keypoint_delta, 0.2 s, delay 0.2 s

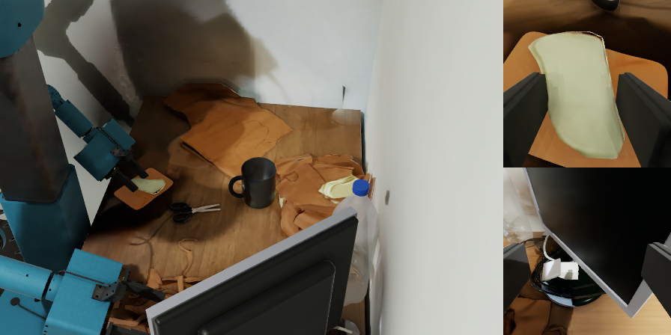R -165 860 563, 93 36 -10, -11 2 -99, 72. L -290 1076 1107, 67 69 -28, -39 0 -92, 42. Camera 1105, 0 68 73, 100 0 0

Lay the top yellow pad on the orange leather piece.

R500500500 L498506501492501481508501518
